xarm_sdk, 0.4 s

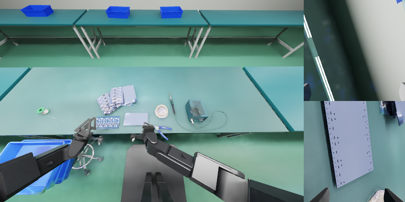R 371 69 83, 72 31 -62, 68 -13 72, 55. L 383 369 199, 89 -35 28, 39 31 -87, 89. Base. Camera 220 26 702, 50 -1 -87, 0 -100 1
right.set_servo_cartesian([371.3, 68.9, 83.0, 130.6, -17.6, 98.6])
right.set_gripper_position(467)
left.set_servo_cartesian([383.1, 368.6, 199.2, -72.0, 24.4, -103.7])
left.set_gripper_position(756)
base.move(0.0, 0.0, 0.0)

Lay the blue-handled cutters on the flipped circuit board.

right.set_servo_cartesian([367.9, 28.2, 83.0, 147.1, -21.7, 87.2])
right.set_gripper_position(562)
left.set_servo_cartesian([383.2, 368.9, 199.4, -72.0, 24.3, -103.5])
left.set_gripper_position(766)
base.move(-0.1, -0.1, 0.0)
